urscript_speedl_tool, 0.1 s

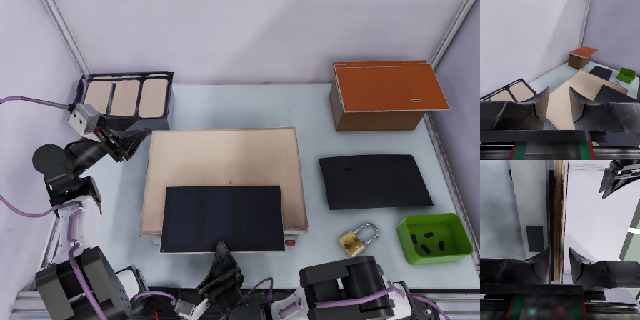R -59 818 270, -51 0 86, -3 -100 -1, 42. L -236 625 495, 72 -14 68, 69 0 -73, 42. Camera 937, -1 84 54, 100 2 0

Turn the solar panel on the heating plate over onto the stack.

speedl(in_tool([0.000, 0.000, 0.000, 0.00, 0.00, 0.00]), a=5) # right
rq_move(132) # right
speedl(in_tool([0.000, 0.000, 0.000, 0.00, 0.00, 0.00]), a=5) # left
rq_move(134) # left
